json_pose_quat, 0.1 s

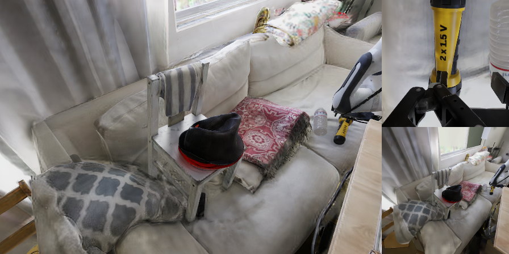R 224 -590 77, 3 -34 -94, 100 8 0, 61. Camera 263 537 842, 49 -54 -68, -78 -63 -6
{"arm": {"position": [0.224, -0.590, 0.077], "rotation": [0.126, 0.668, 0.724, -0.118], "gripper": 0.061}}

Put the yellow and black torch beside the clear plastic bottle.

{"arm": {"position": [0.227, -0.568, 0.112], "rotation": [0.113, 0.671, 0.723, -0.117], "gripper": 0.060}}
